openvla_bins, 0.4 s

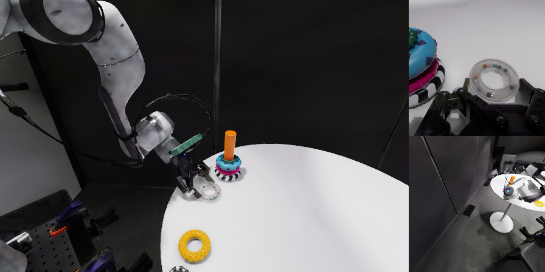R 9 194 718, 69 70 -16, -55 38 -74, 83. Camera 528, -1 -88 -48

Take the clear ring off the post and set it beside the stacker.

128 128 128 128 127 127 255
